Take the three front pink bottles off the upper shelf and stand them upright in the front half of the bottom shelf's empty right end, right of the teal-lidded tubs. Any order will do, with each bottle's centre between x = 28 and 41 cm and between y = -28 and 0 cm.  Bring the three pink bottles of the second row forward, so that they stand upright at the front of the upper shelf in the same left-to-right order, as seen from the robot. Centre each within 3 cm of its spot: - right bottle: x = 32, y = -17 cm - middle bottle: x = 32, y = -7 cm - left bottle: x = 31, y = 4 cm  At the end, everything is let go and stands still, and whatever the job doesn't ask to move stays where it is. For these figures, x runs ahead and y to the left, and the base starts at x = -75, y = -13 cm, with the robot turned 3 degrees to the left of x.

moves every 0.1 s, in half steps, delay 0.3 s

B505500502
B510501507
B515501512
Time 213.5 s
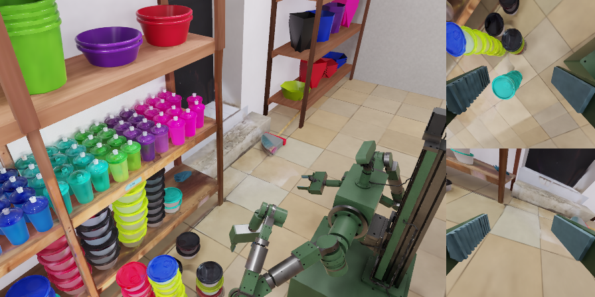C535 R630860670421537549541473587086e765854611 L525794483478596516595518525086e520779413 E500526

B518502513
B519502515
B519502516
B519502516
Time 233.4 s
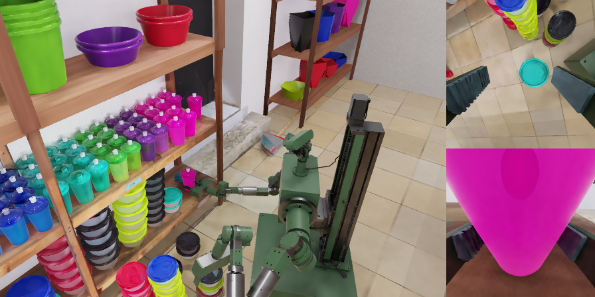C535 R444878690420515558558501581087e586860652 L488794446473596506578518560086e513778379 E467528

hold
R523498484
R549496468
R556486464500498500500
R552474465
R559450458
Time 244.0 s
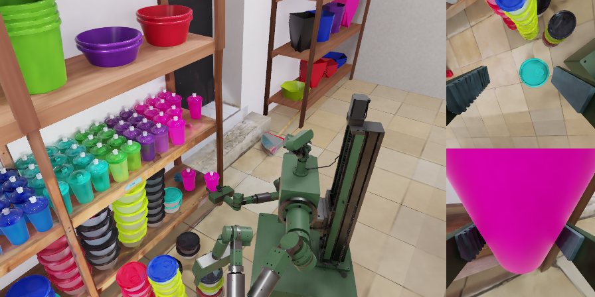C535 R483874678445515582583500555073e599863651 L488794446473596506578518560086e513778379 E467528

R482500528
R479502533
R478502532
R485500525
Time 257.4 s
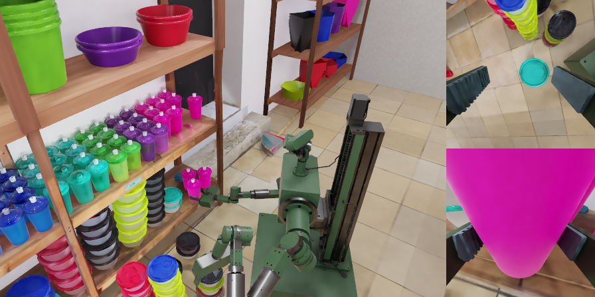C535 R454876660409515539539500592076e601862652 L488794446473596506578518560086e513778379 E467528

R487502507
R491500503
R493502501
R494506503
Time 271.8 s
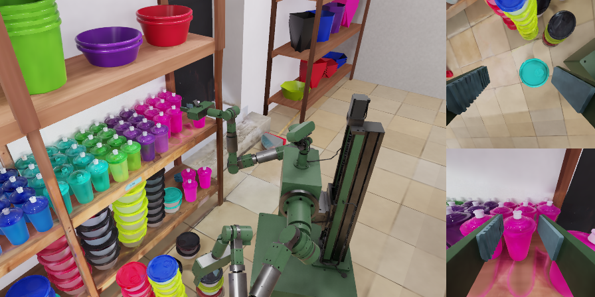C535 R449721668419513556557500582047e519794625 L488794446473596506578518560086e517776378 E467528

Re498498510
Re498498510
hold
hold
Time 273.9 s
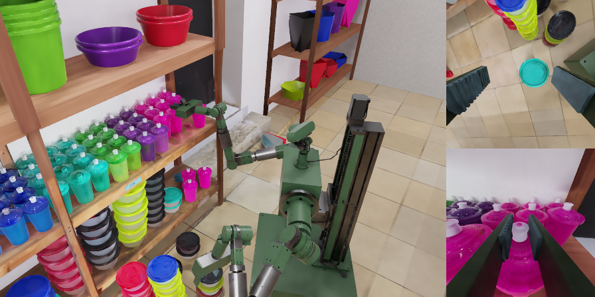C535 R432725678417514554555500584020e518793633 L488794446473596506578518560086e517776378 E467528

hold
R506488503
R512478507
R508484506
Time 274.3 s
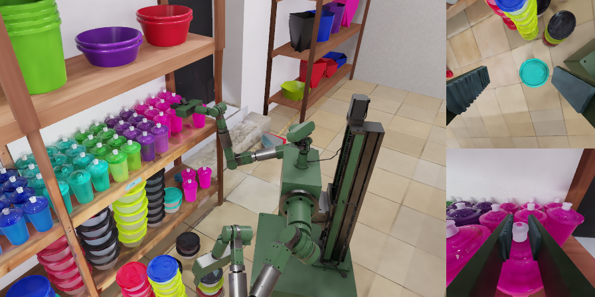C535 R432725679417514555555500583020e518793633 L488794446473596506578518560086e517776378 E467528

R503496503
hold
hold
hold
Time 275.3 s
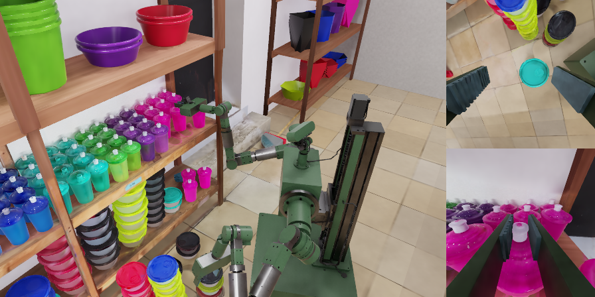C535 R440721676417514554555501584020e518792631 L488794446473596506578518560086e517776378 E467528

R523502487
R516500491
R512502492
R510506493
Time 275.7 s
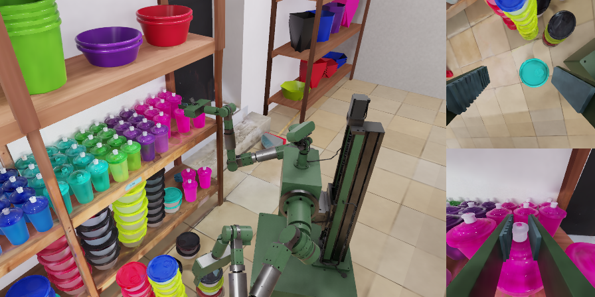C535 R445722674417514554555500584020e518794629 L488794446473596506578518560086e517776378 E467528

R509506495
R507506496
R507504496
R507504496
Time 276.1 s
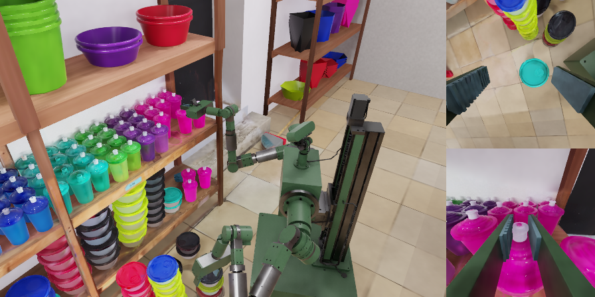C535 R447723672417514554555500583020e519795628 L488794446473596506578518560086e517776378 E467528

R507504496
R503502497
R501500499
hold
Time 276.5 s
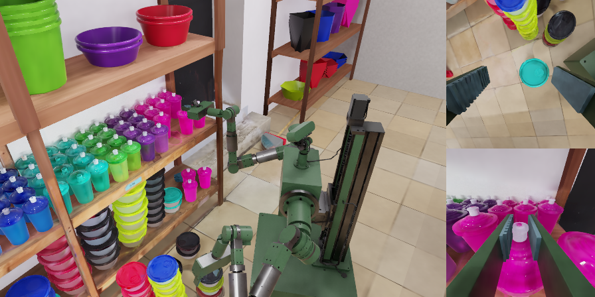C535 R449724671417514554555500584020e519796627 L488794446473596506578518560086e517776378 E467528

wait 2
R500500500499500501529
R500500500499500501529
R500500500500500500520
hold
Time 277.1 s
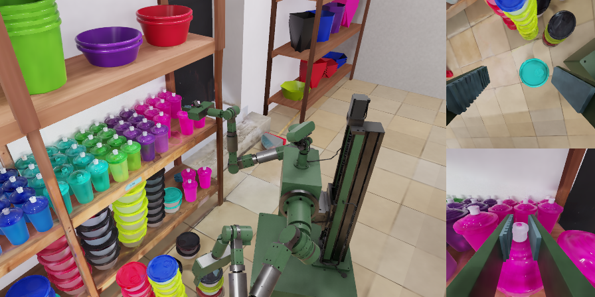C535 R449724671417514554555500584027e520796627 L488794446473596506578518560086e517776378 E467528

hold
hold
hold
R512474492
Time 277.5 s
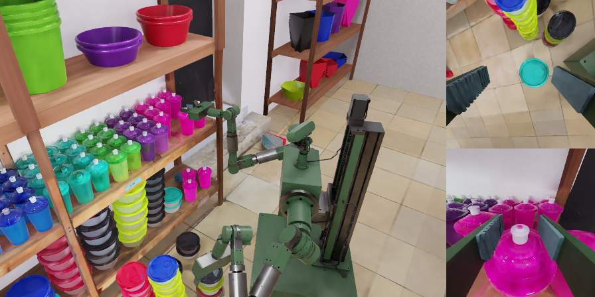C535 R449724671417514554555500584048e519794625 L488794446473596506578518560086e517776378 E467528

R522448485
R502456470500498500500
R476480457499496501500e505478444
R458504446e505498487
R455510455501498499500
R457516458
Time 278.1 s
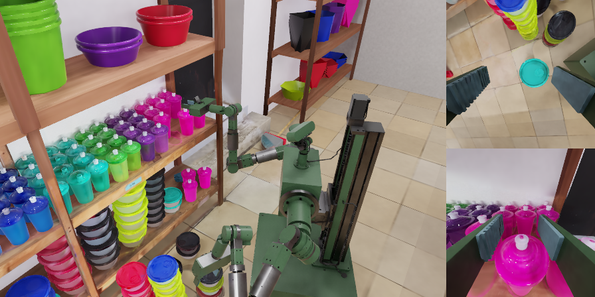C535 R450717667417513554555501584048e518790620 L488794446473596506578518560086e517776378 E467528

R473510474500498500500
R478506477e497504520
R477506478e495504524
R478508482
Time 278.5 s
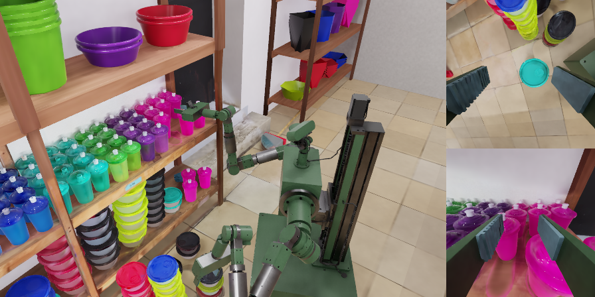C535 R442719657416514552553500585048e519790617 L488794446473596506578518560086e517776378 E467528

R483506485
R488504487500498500500
R490502490e497500514
R492502491e497498517
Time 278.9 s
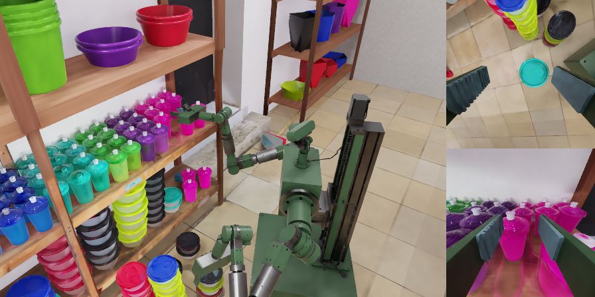C535 R437721653416514552553501585048e519791619 L488794446473596506578518560086e517776378 E467528

R492502494
R493500496
R495500494
R493500493
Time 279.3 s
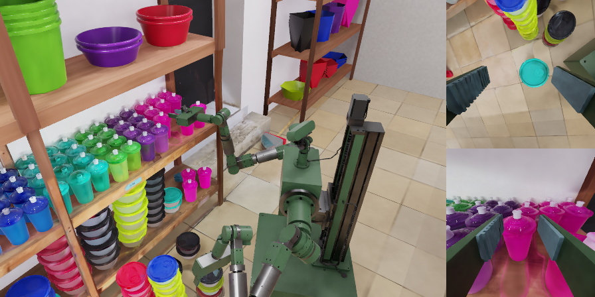C535 R435722651415514551552501586048e519791620 L488794446473596506578518560086e518776378 E467528

R495500494
hold
Re498500510
Re498500510
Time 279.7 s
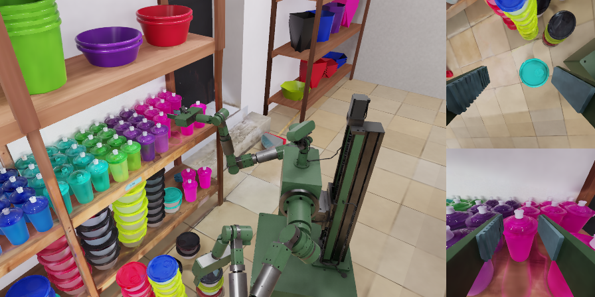C535 R434722650415515551552500586048e519791620 L488794446473596506578518560086e518776378 E467528

hold
hold
hold
R475506515
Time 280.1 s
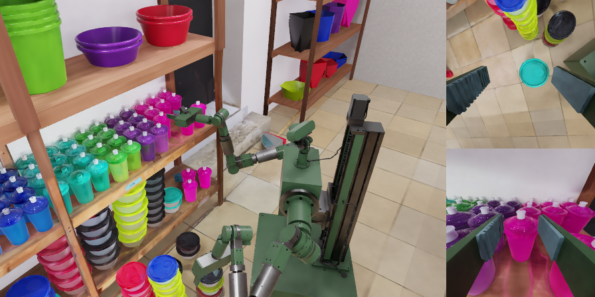C535 R434722649415514551552500586048e519791621 L488794446473596506578518560086e518776378 E467528

R451512530500498500500
R448510535
R455504531
R464502523
R473502518
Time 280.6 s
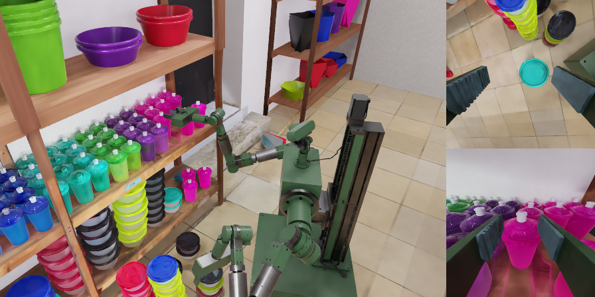C535 R426724654415514550551500586048e518791623 L488794446473596506578518560086e518776378 E467528

R477502513
R481502509
R490500504
R491500503
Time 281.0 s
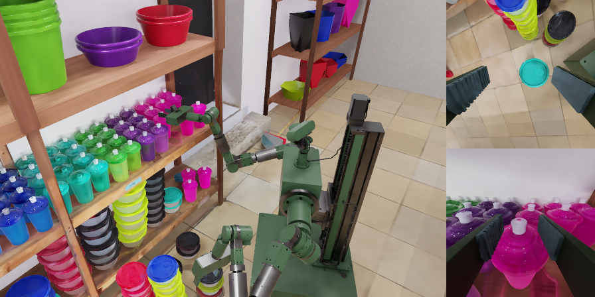C535 R419725659415514551551501586048e518789620 L488794446473596506578518560086e518776378 E467528

R490498504
R494498503499498499460
R500498500500498500460e497500517
R500498500500500500468e498502516
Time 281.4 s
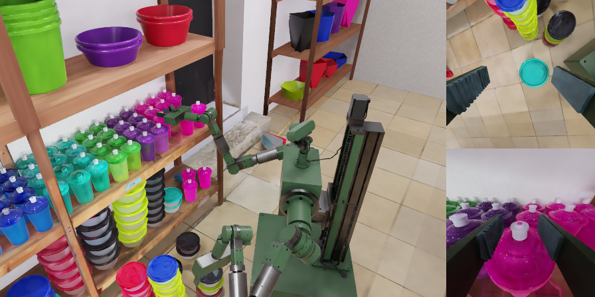C535 R417725659415514550551501586048e519788616 L488794446473596506578518560086e518776378 E467528

R500498503500502500481
R501498501500500500482
R500498500501500499482
R500500500500500500482
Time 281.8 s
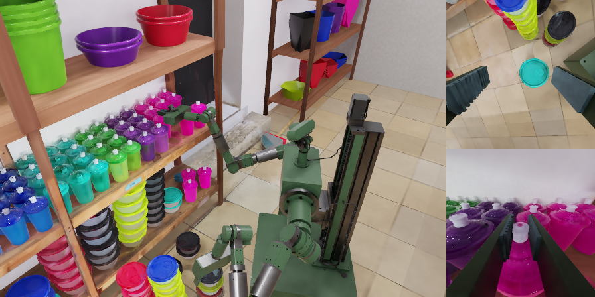C535 R417725660414514550550501586019e519788618 L488794446473596506578518560086e518775378 E467528

R501490499
R501478499
R500484500e498488518
R500494500e497498520
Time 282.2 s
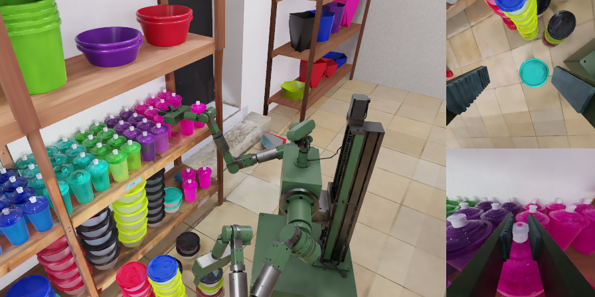C535 R417725660415515550551500586019e519787618 L488794446473596506578518560086e518775378 E467528

hold
L500504500
hold
hold
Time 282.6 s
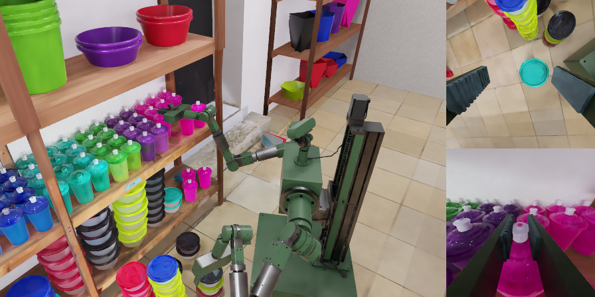C535 R417723659414515550550501586019e518786619 L488794446473596506578518560086e519775378 E467528

hold
R526496487
R550496472
R556498464503500500490
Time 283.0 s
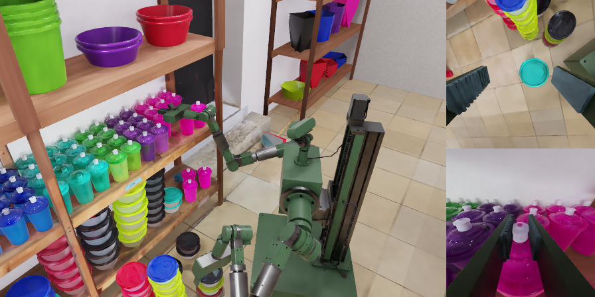C535 R417723659414515550550501586019e519786618 L488794446473596506578518560086e519775378 E467528

R549500465e507518504
R539502472e501514516
R530500483
R526498487
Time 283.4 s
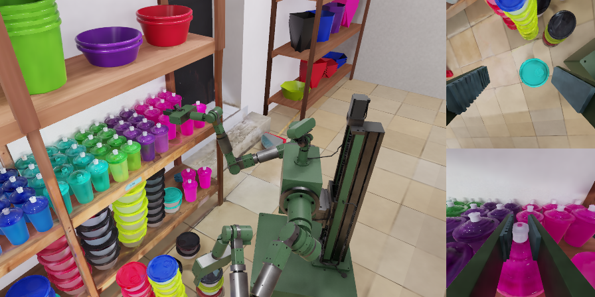C535 R428722652414514550550500587019e520789616 L488794446473596506578518560086e519775378 E467528

R522504488
R516506488e500506514
R512506492e498506521
R509502497
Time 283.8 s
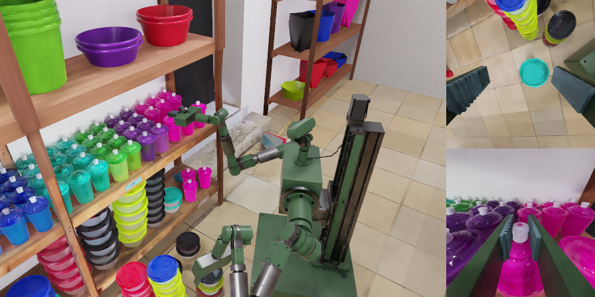C535 R434722650415514550551500586019e521791617 L488794446473596506578518560086e519775378 E467528

R509502495
R509504495
R507504496
R507502496e498500513
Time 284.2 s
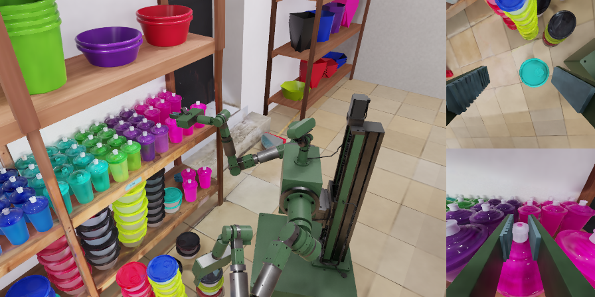C535 R436723648415514550551500586019e521793619 L488794446473596506578518560086e519775378 E467528

R504502496e495500515
hold
hold
hold
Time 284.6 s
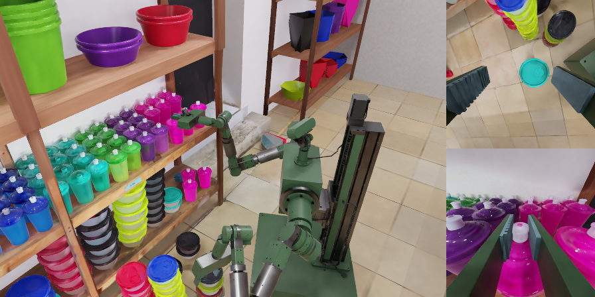C535 R437724647414514550550500586019e522794619 L488794446473596506578518560086e519775377 E467528

hold
R501498499500502500529
R501498501500502500529
R500500500500500500520
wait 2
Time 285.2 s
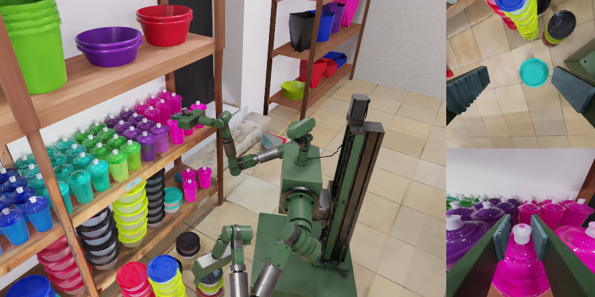C535 R437724647415514551551500586046e521794620 L488794446473596506578518560086e519775377 E467528

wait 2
R525496485
R552494471
R558486465
R552478468
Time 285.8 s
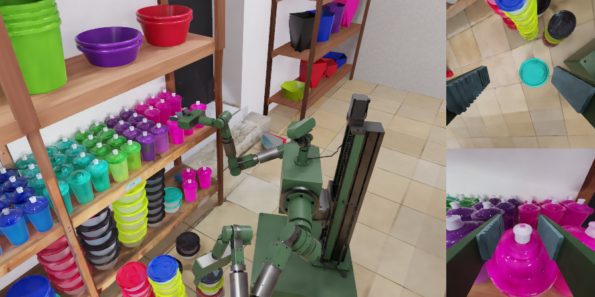C535 R438724647415514551551500586047e522794619 L488794446473596506578518560086e519775377 E467528

R530482480
R546468470e486468494
R574448456e492450453
R549456470
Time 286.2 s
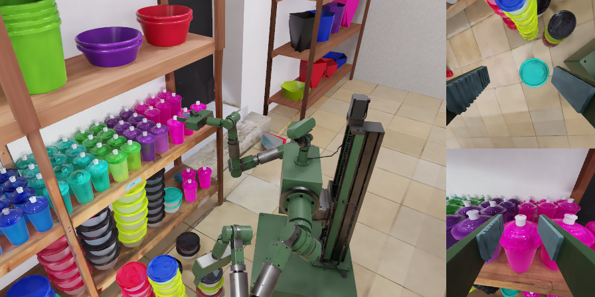C535 R449720640415513550551500586047e522791613 L488794446473596506578518560086e519775377 E467528

R515486486
hold
hold
hold
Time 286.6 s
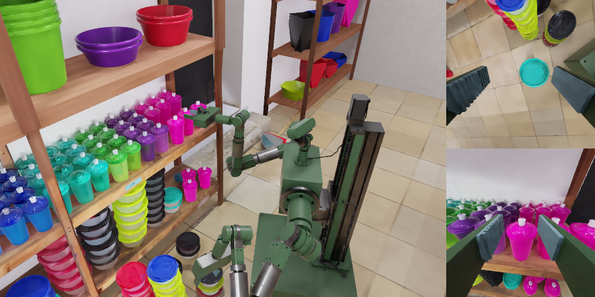C535 R458713634415513550551500586047e521786608 L488794446473596506578518560086e519775377 E467528

hold
hold
hold
hold
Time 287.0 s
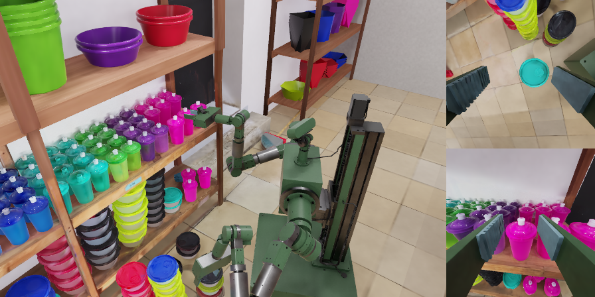C535 R458714634415513551551500586047e521786608 L488794446473596506578518560086e519775377 E467528

hold
hold
hold
hold
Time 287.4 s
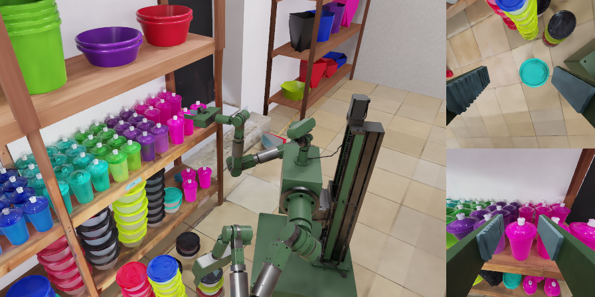C535 R458714634415513551551500586047e521786608 L488794446473596506578518560086e519775377 E467528

hold
hold
hold
hold
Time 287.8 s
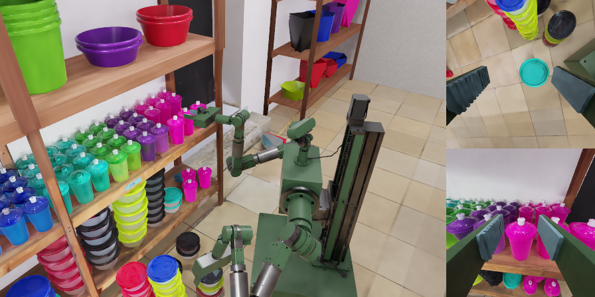C535 R458714634415513551551500586047e521786608 L488794446473596506578518560086e519775377 E467528

done
